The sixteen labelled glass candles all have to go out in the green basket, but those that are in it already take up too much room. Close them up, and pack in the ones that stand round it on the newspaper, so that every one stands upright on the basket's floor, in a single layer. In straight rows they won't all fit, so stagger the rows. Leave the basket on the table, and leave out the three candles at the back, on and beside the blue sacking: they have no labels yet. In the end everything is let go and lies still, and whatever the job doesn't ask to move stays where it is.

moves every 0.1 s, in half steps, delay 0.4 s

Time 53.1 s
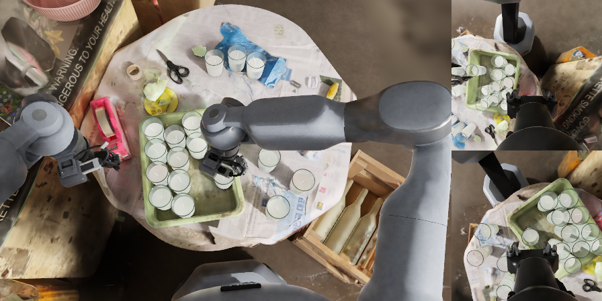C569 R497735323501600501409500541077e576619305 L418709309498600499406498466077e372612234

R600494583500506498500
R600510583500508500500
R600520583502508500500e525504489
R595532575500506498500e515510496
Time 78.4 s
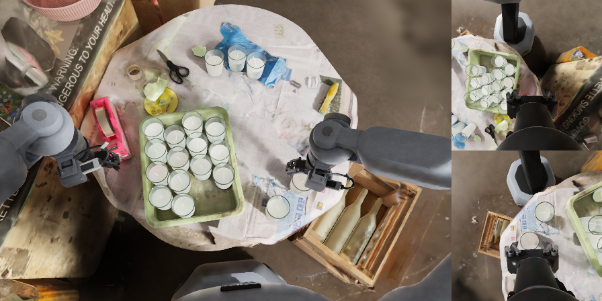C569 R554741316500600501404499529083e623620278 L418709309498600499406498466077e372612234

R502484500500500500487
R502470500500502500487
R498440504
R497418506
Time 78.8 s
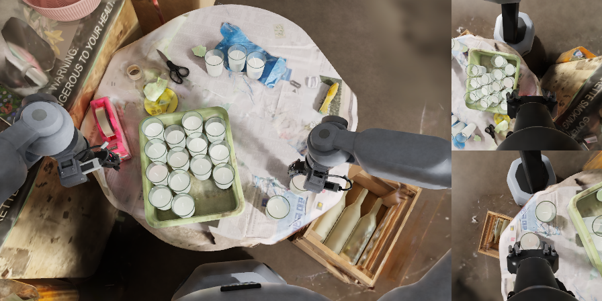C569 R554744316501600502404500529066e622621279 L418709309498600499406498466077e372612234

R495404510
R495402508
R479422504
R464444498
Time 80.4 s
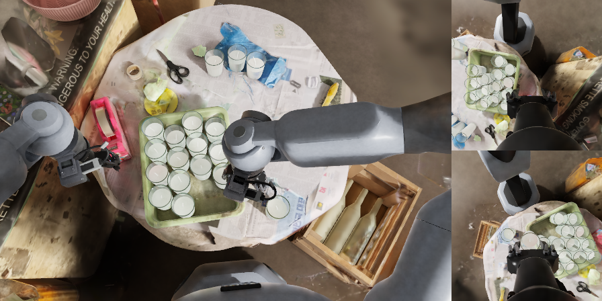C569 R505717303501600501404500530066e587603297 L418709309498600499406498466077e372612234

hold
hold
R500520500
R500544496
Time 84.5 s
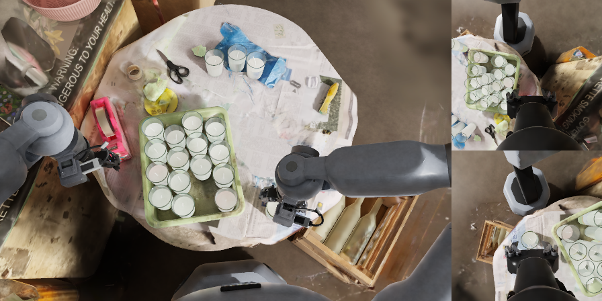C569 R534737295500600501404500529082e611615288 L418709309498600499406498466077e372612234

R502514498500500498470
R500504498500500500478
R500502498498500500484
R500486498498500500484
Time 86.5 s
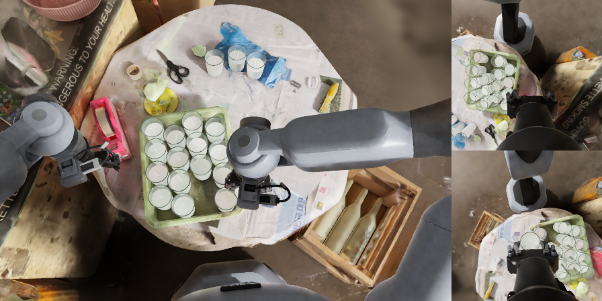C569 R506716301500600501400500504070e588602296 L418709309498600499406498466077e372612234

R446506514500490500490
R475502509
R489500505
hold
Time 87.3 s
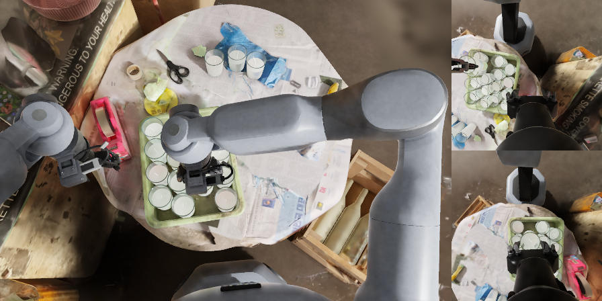C569 R479718308500600502402500482070e561605304 L418709309498600499406498466077e372612234

R500546498
R502572496
R502584498e494570517
R502582498e500576516
R501572494
R500550500
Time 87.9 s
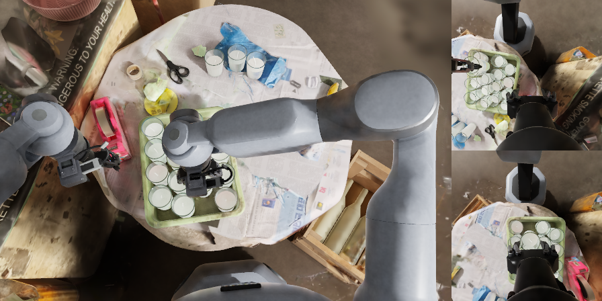C569 R479724308500600502402500481070e560610305 L418709309498600499406498466077e372612234

R502536498e506542505
R502520500e512540503
R500512498
R498506500500502502514
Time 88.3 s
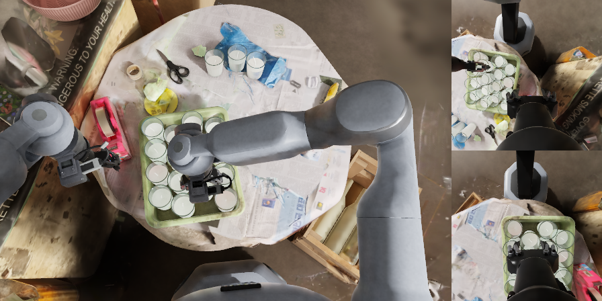C569 R479738308500600502402500481070e559621308 L418709309498600499406498466077e372612234

R500508500500500502508
R502506498500500500506
R504504498e506514501
R504502498e506514501
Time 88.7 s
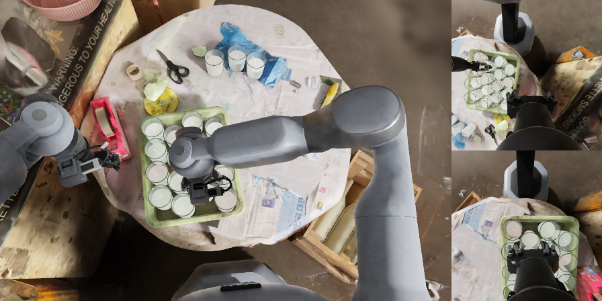C569 R479742308500600502402500481070e560627308 L418709309498600499406498466077e372612234

R502502496
hold
hold
hold
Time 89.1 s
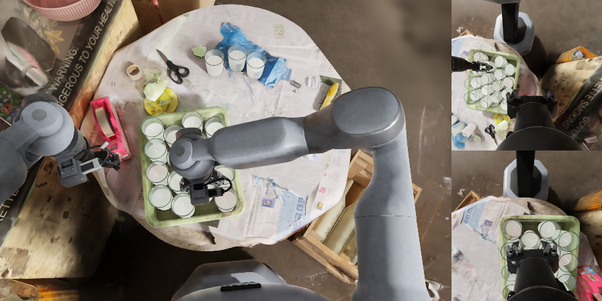C569 R479743308500600502402500481078e560628308 L418709309498600499406498466077e372612234

R500474500
R500448500
R510440503
R526450501500502500500
R559434498500504500500
R581412497500504500500
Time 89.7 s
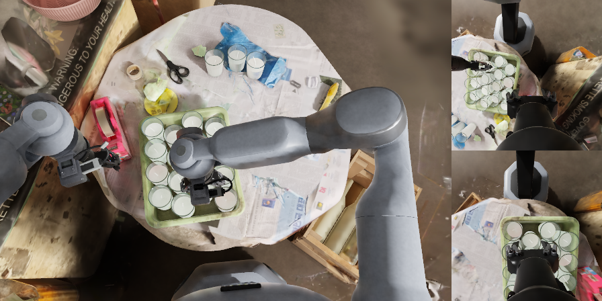C569 R479740308500600502402500482078e562627308 L418709309498600499406498466077e372612234

R599408499500506500500
R605418495502506502500e606414447
R603442495502506502500e595422442
R599462497502504498500
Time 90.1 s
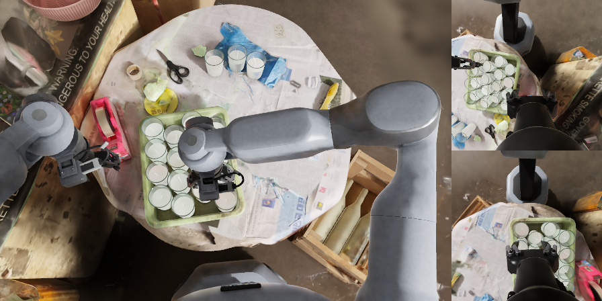C569 R488728308500600501401500484078e572619306 L418709309498600499406498466077e372612234

R571486494
R545494495500502500500
R522498498e510478485
R508500501e497478494
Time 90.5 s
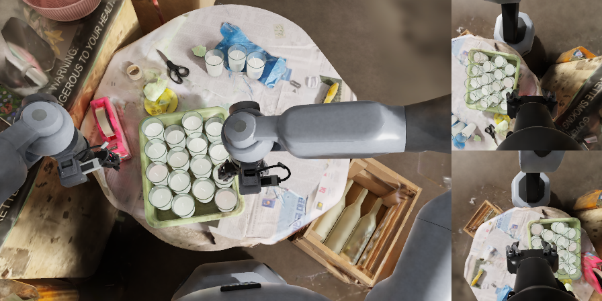C569 R506714308499600502401499489078e591606297 L418709309498600499406498466077e372612234

hold
hold
hold
hold
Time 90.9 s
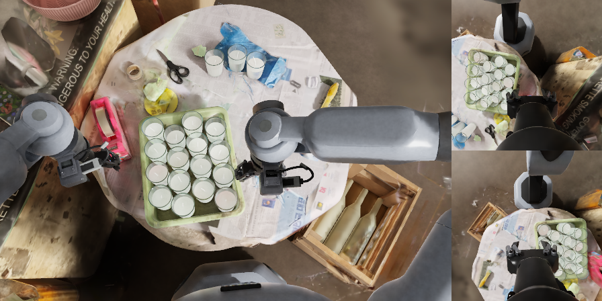C569 R517712307499600502400499491078e600603291 L418709309498600499406498466077e372612234

hold
hold
hold
hold
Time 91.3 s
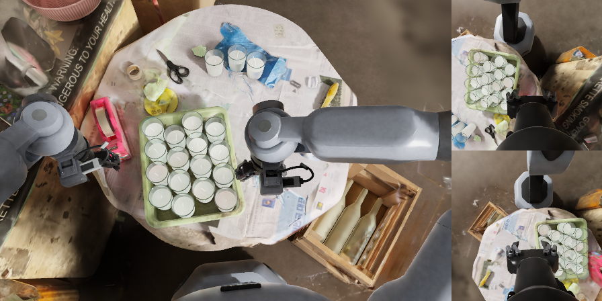C569 R517712307499600502400500491078e599602291 L418709309498600499406498466077e372612234

hold
hold
hold
hold
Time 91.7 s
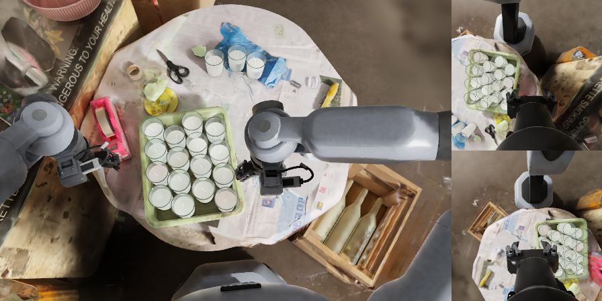C569 R517712307499600502400500490078e599602291 L418709309498600499406498466077e372612234

hold
hold
hold
hold
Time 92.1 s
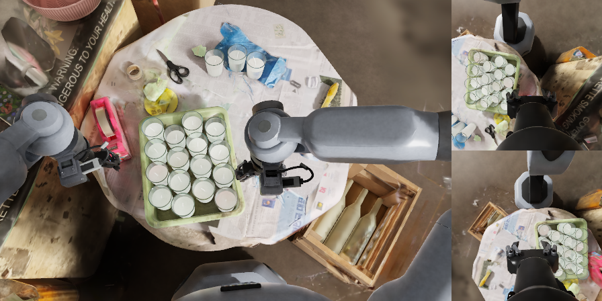C569 R517712307499600502400500490078e599602291 L418709309498600499406498466077e372612234

done
